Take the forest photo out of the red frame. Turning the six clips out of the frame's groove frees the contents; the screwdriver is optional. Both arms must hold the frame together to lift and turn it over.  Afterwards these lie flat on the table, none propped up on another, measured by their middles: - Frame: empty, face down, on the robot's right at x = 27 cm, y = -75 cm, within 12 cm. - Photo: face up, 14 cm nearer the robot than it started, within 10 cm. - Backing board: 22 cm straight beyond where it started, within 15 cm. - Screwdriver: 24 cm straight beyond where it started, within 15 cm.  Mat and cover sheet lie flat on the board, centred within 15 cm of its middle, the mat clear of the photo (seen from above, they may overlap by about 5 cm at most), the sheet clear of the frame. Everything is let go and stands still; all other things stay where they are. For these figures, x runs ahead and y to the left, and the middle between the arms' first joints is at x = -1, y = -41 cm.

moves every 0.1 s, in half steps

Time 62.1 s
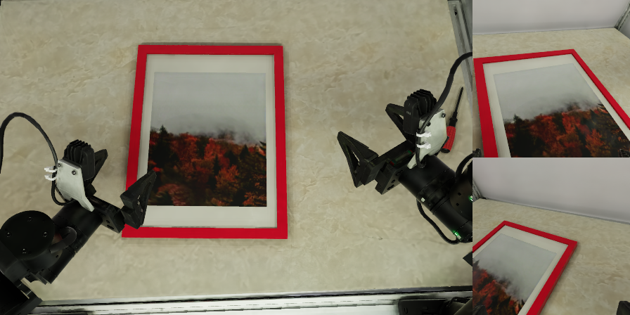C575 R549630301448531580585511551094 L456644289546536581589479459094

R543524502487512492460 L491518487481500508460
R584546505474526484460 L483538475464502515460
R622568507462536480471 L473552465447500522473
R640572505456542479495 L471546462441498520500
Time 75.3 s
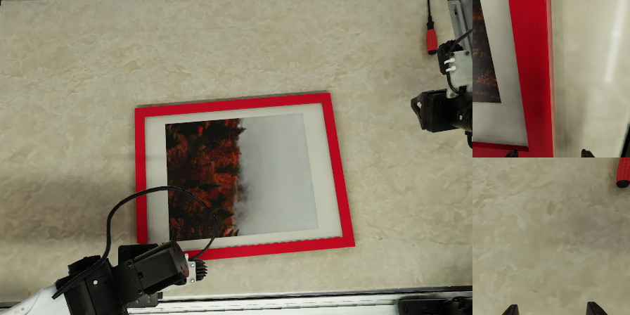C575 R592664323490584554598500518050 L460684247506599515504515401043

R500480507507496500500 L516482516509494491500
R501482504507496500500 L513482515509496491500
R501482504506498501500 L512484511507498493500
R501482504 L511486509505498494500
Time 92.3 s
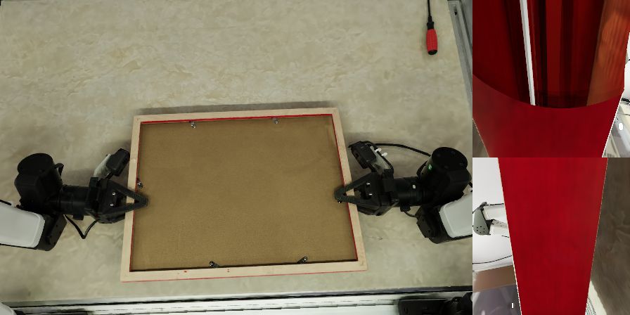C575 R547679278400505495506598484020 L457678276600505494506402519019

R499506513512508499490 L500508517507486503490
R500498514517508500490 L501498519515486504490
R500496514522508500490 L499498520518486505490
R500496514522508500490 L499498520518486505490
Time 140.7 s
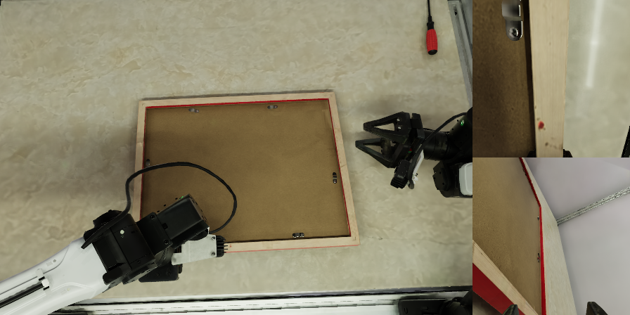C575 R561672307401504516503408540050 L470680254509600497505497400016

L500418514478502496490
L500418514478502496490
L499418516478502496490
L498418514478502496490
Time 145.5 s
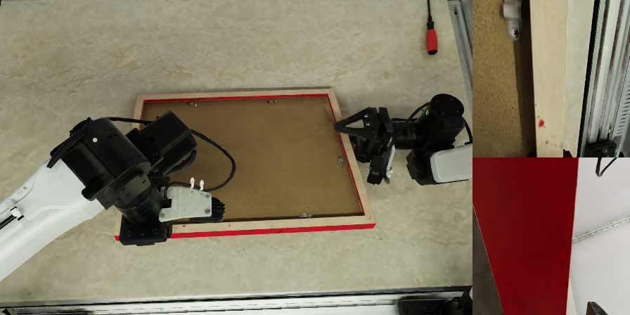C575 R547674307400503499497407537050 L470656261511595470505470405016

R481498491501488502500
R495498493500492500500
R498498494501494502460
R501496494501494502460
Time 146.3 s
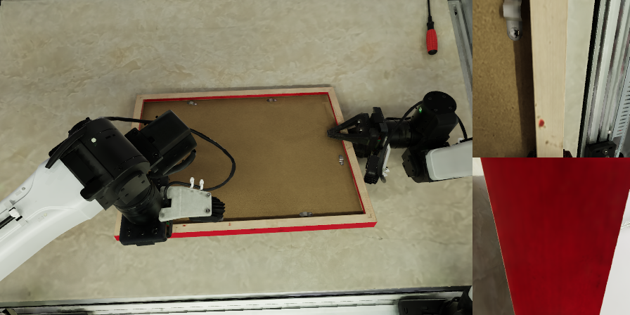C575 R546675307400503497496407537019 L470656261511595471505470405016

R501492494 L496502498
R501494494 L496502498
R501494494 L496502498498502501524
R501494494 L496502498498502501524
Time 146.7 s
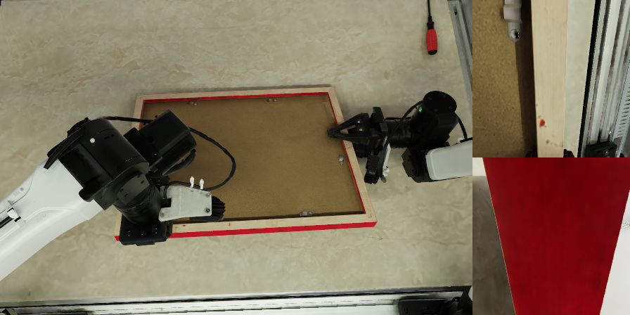C575 R546675307400503497496407538019 L470655262513595473505472404028

R499494496 L496504498498502501521
R499494496 L490514490493502507500
R499496496 L489522488490500510500
R500496497 L488522489490500510500
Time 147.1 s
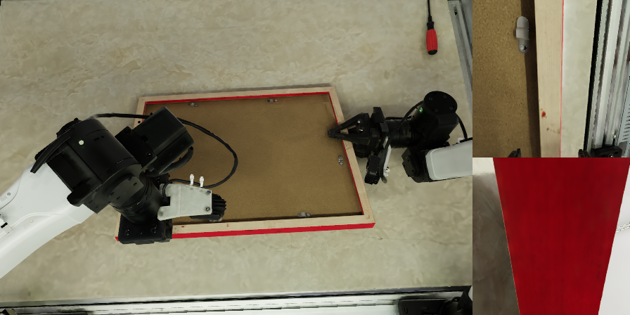C575 R546674307400503496496407537019 L471653263515596475503474403039

L489522491490500510500
L479500495492500499500
L471476501492500486500
L442460508503486459510
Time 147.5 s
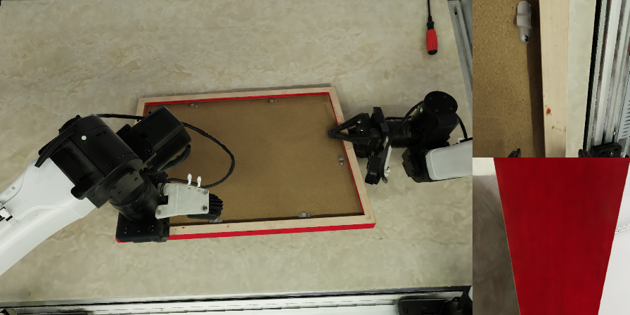C575 R546674307400503496496407537019 L468655263516595472503471404041

L419446513516474435510
L412446520538468418506
L431444541558470406500
L451464566575478408500
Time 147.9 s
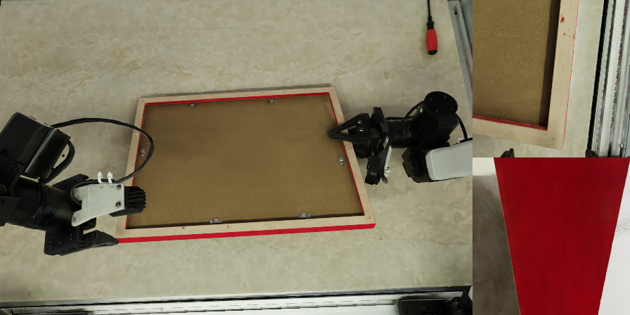C575 R546674306400503496496407537019 L449650264548587491516481403049

L460476586585484416500
L466484602599492429500
L471480608609500439500
L476474609613508453500
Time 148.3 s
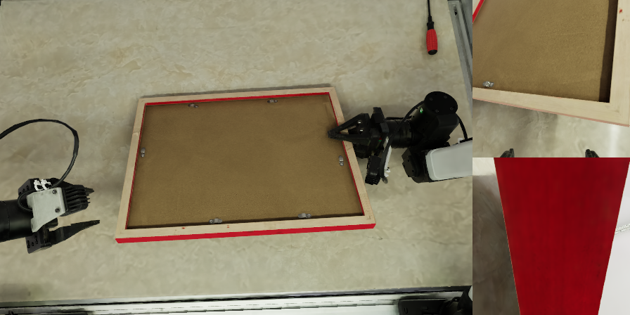C575 R546674306400503496496407537019 L439655273570566527528510404049

L480470607613514463500
L487468600611522474500
L489468593608524480500
L494470585603528487500
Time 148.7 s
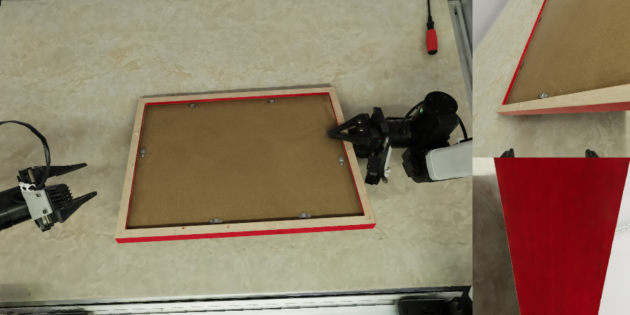C575 R546674306400503496496407537019 L435659286578542546527543414049

L493474578601530491500
L498474570601534495500
L500478563601534498500
L510486556600538501500
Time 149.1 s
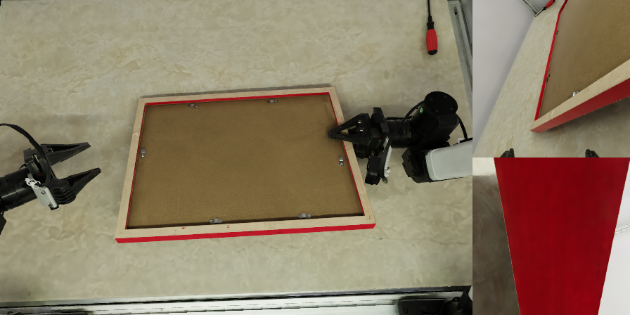C575 R546674306400503496496407537019 L434664296585524547520569430049

L517494552599540502500
L536512541579540501500
L550522536564538501500
L549514522549536500500
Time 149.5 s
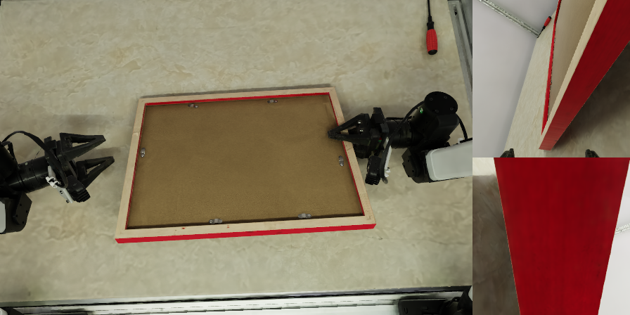C575 R546674306400503496496407537019 L438674302592513537510584446049

L543508509538534498500
L522492504528524498500
L511482502523516498500
L509480499518512497500
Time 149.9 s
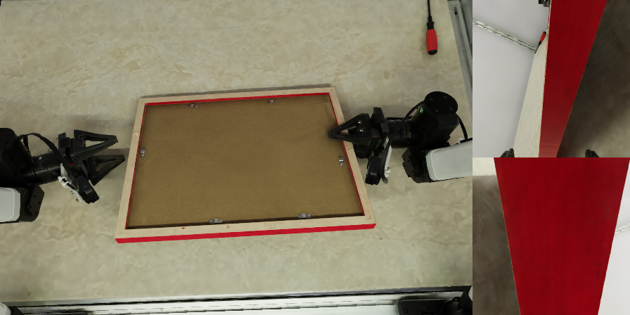C575 R546674306400503496496407537019 L442676303595510530505588453049

L507480500513508498500
L506482501510508498500
L507484503510506498500
L505484504509506499500
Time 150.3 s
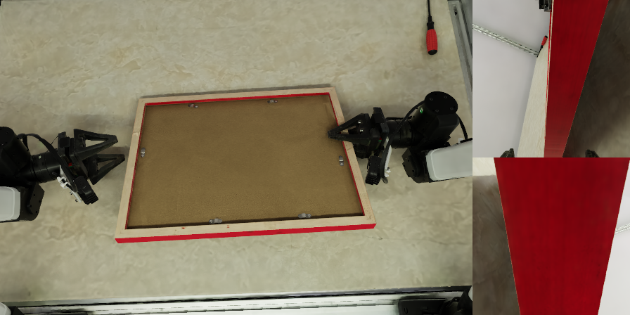C575 R546674306400503496496407537019 L442675302596508528505590457049

L504490502506504498500
L502496499
hold
hold
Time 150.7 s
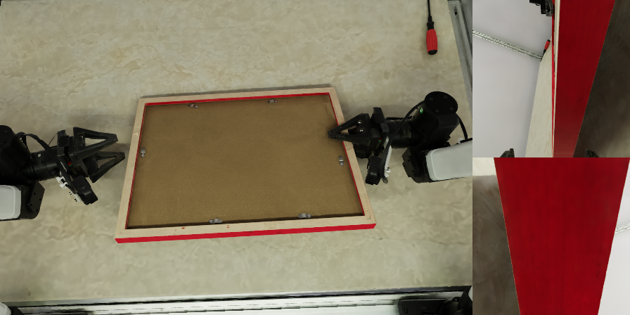C575 R546674306400503496496407537019 L442673303596507526504592460049

L500504500
L500504500
L500504500
hold
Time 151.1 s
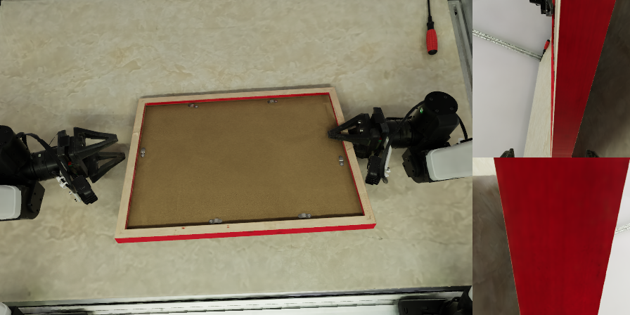C575 R546674306400503496496407537019 L442674303596507526505591459049

hold
L523512498500510500500
L548520496503522498500
L571518497508534497500
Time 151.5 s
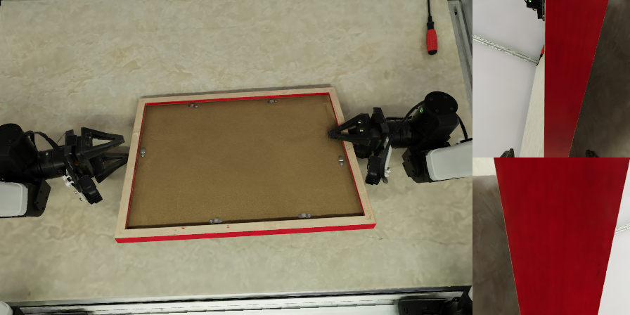C575 R546674306400503496496407537019 L447676302598507520503590457049

L579510498511538495500
L562496501509530496500
L540494501508520497500
L516494499504510499500
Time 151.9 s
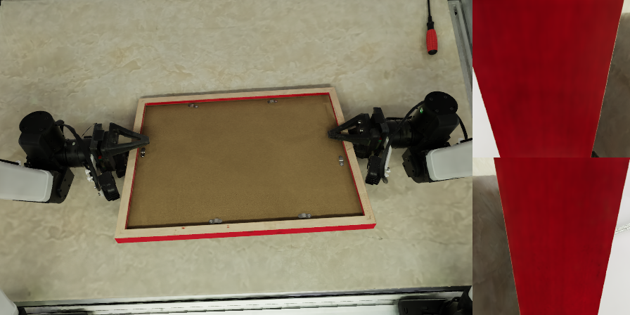C575 R546674306400503496496407537019 L457677302600504506498592462049

L504498499
L500502500498502501460
L500500500500500500460
L500498500503500500475
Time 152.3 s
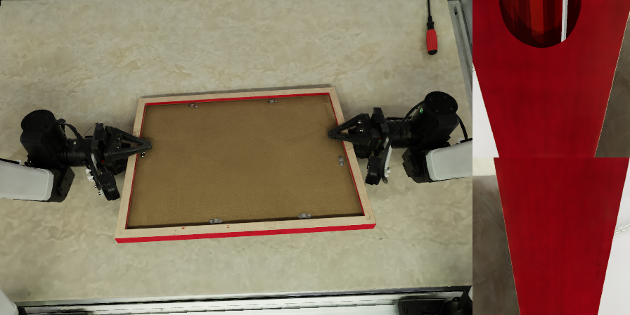C575 R546674306400503496496407537019 L457677302600504505498592460019

L500496500503500500490
L500498500503500500490
L500498500503500500490
R500478503494500499490 L499474506496500501490
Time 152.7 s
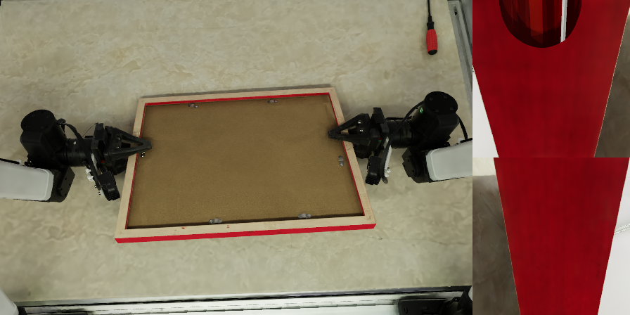C575 R546674306400503496496407537019 L457677302600504505498592460019

R499454506490500500490 L500450510490500500490
R499440513477502499490 L500432517479500498490
R500432517472502498490 L500426524472500498490
R499436527460504499490 L500430534459500497490
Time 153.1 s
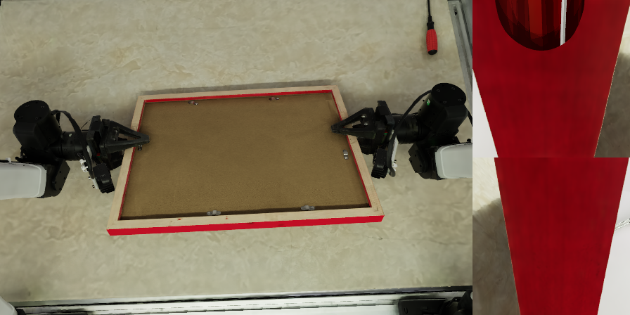C575 R546667308400503496495412547019 L457670304600504503498587451019

R500440534450504498490 L497432541449498497490
R497442541437504497490 L496432547434496497490
R498440546427504497490 L494430551426496498490
R497438551422504496490 L496428557418496498490
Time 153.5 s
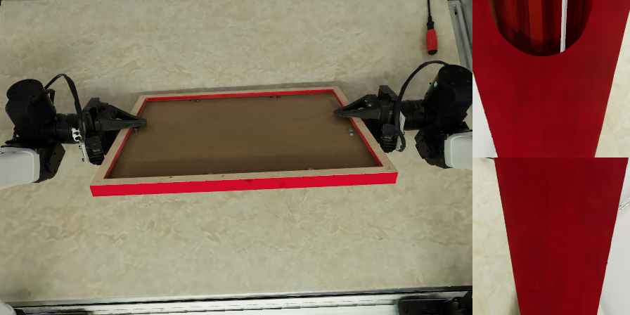C575 R546659313400503497496430571019 L457663310600503501499569428019

R498440553417506497490 L495428559414494499490
R498450553414506496490 L495440559411494499490
R497460551412506496490 L495450559407492499490
R496470554412506496490 L494460561407492499490
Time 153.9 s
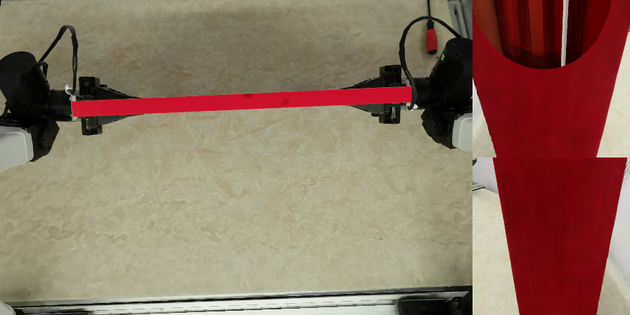C575 R546652321400503497496463593019 L457655318600503500499535406019

R495482555412506496490 L493472563407492499490
R496498557410506497490 L493490563405492500490
R494512561410506497490 L494504565403490502490
R495524562407506496490 L494516565405490503490
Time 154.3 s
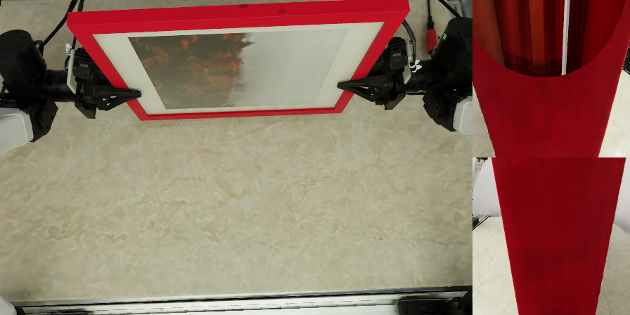C575 R545650328400502497497506600019 L457652326600502498499492400019

R496528564410506497490 L494522565405488503490
R496534564413506497490 L494526568407488504490
R497540566414506496490 L494532568409488503490
R495550567417508497490 L495544569412488503490
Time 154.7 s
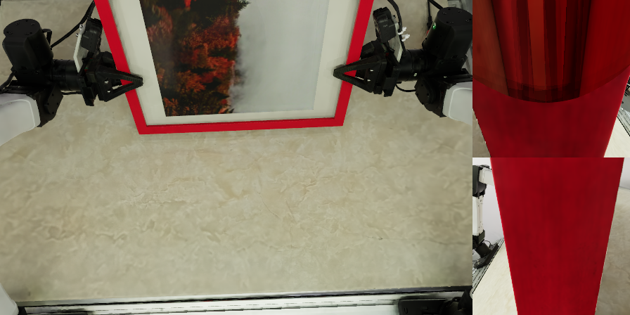C575 R545655336400502496498550587019 L456657333600502497499448414019

R495556567419508496490 L495550569412486503490
R495564567419508496490 L493556571415486504490
R496568568422508496490 L494560572417486504490
R496568568424510497490 L493558573420484504490
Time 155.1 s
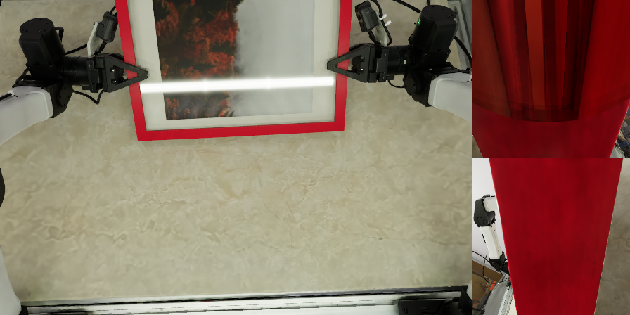C575 R545666344400502496499583556019 L456667340600502496499416445019

R496568568426510495490 L494558572420484504490
R496556564432510496490 L493546571427484504490
R496544561441510495490 L494532568435484504490
R496530554451510496490 L492520562445484505490
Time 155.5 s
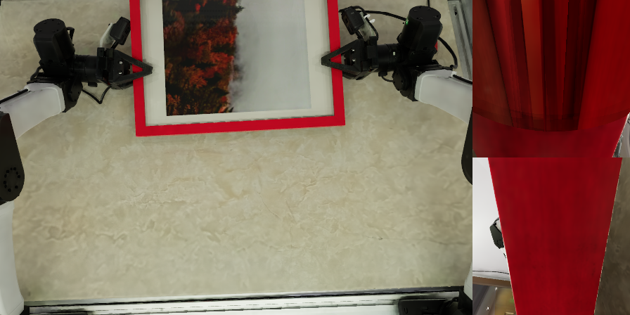C575 R544675350400502496501598520019 L456676346600501495501402482019

R496522549461510496490 L494510558455484505490
R497528544471510496490 L494514551466484504490
R497536538479510498490 L493524546473484504490
R498536528491508497490 L495524538483484504490
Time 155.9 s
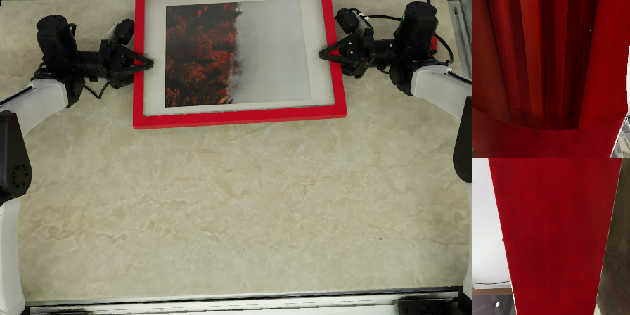C575 R544678353400502496502600499019 L456679350600501495501400503019

R497528524500508497490 L494514533496484505490
R499512523510508498490 L496500532505484504490
R499510523513508498490 L495498531508484504490
R498510521513508498490 L495498531511484505490
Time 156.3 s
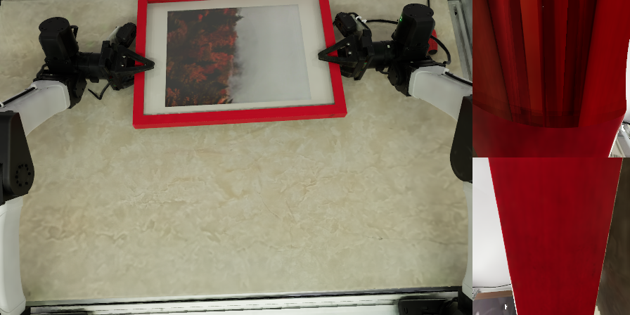C575 R544679353400502496502600495019 L456680350600501495502400507019

R498510521516508499490 L495498531511484505490
R499510520516508499490 L496498529511486505490
R498508518513508498490 L497498527509486503490
R498508514512508499490 L497498524508488504490
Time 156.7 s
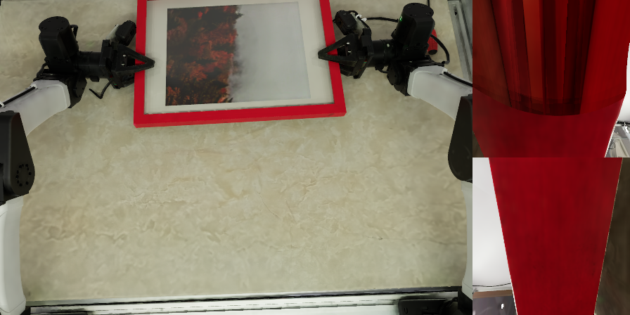C575 R544679355400502496502600498019 L456680351600502498502400504019

R498506511509508499490 L499498520505490504490
R499506508506506498490 L500498514501492502490
R499504506503506498490 L500498507
R498506504
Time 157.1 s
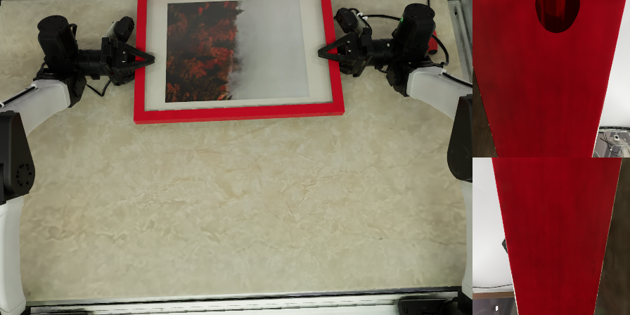C575 R544679356400502498502600502019 L456680354600503502503400501019

R498506501
R499504498 L499500496
R499504498 L500500493
R498502497 L500500493
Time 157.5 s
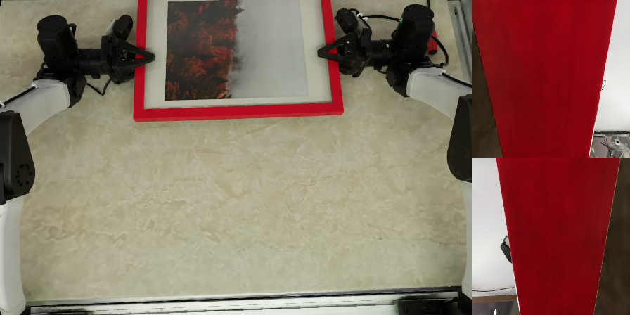C575 R544680356400503500503600501019 L456680355600504504504400501019

R499498496 L500500490
R499496496 L499500488499506498490
R498494497 L499498488499506498490
R499490498 L500496490500506500490
